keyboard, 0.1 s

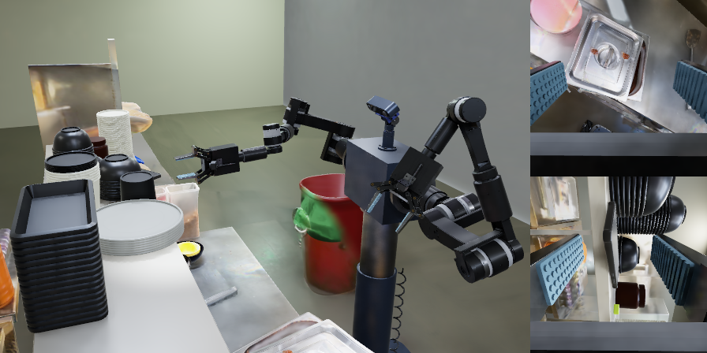R -285 541 1564, -92 6 -39, -5 -100 -2, 58. L 305 561 1186, -54 82 -18, -72 -34 61, 84. Base. Head 0 38. Camera 1063, 0 34 94, 100 0 0

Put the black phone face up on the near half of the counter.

R> a14 f9 s6 x17
